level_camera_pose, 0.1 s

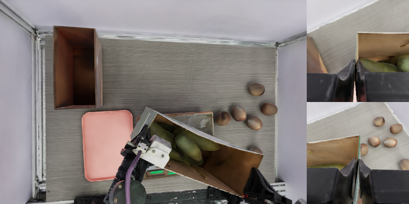R 392 489 -215, 38 36 85, 91 3 -42, 5. L 66 498 -79, 44 43 79, 87 -1 -49, 4. Camera 852, 17 99 -1, 99 -17 0
R598622196538536585591503458005 L517624230544543579587499451004

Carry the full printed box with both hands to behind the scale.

R598620197537536585591502460000 L516621229541543580589499454000
